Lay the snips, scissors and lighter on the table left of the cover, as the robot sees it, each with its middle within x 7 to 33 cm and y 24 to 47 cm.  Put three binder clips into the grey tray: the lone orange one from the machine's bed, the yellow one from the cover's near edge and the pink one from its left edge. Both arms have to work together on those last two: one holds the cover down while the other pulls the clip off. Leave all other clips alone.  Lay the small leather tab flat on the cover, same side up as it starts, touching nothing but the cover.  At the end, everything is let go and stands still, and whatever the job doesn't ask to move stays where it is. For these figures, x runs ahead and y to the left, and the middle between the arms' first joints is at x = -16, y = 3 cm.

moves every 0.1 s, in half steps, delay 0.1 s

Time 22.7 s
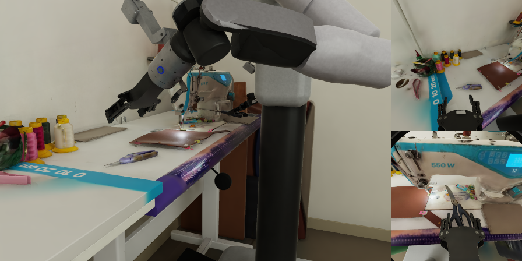C511 R534544567421550536540499591062e613468604 L462527418443558558569497572071e579497401

hold
hold
R512500497500490498490e499474508
R539502491500464496490e488418525
R565498481500440494490e468376534
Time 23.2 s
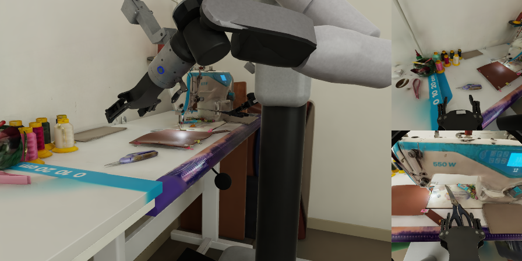C511 R535544566418550529534500594062e613464605 L462527418443558558569497572071e579497401

R565500483499446492490e462394527
R534500498502474494490e479450512
R510500501502494498490
hold
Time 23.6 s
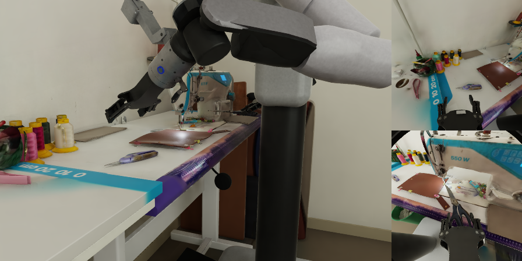C511 R544543563415553505507500600062e608448610 L462527418443558558569497572071e579497401

hold
hold
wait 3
R491502493500498502490e504506500
R472506474498492506490e510524495
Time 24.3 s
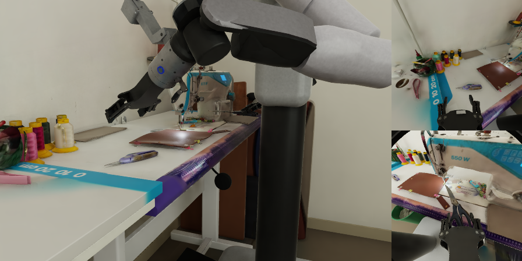C511 R544544562415553505506500600062e609450609 L462527418443558558569497572071e579497401

R444508450497486512490e515548491
R415510428495480516490e519572485
R389506404495474520490e513596479
R367496387496470522490e498612474
